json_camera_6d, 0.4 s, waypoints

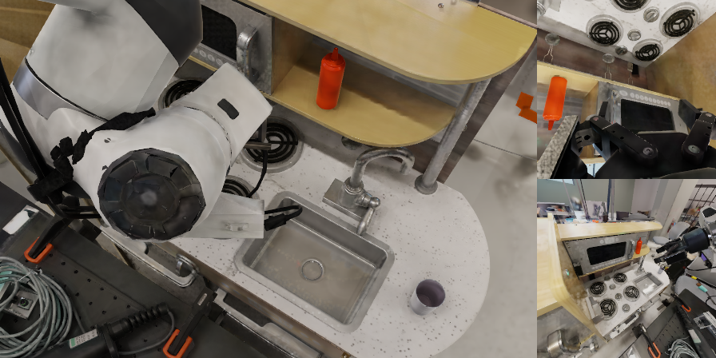R -77 -78 681, 0 -26 97, -100 -1 0, 88. Camera 913, 0 -49 -87
{"arm": {"position": [-0.077, -0.078, 0.681], "rotation": [-0.007, 0.966, 0.258, -1.000, -0.006, -0.004], "gripper": 0.088}}

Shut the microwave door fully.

{"done": true}
